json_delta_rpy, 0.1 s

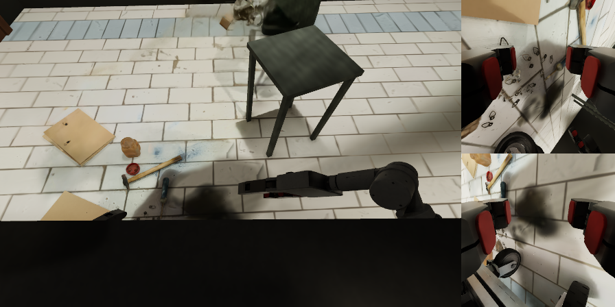R 427 -94 190, 21 61 -76, 8 -79 -61, 106. L 326 439 59, 62 -39 -68, 68 -17 71, 104. Base. Camera 136 -2 968, 51 0 -86, -1 -100 0

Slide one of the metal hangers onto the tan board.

{"left": {"position": {"x": -6.9, "y": 4.9, "z": 0.1}, "rotation": {"roll": 0.0, "pitch": 0.0, "yaw": -1.4}, "grip": 1.00}}
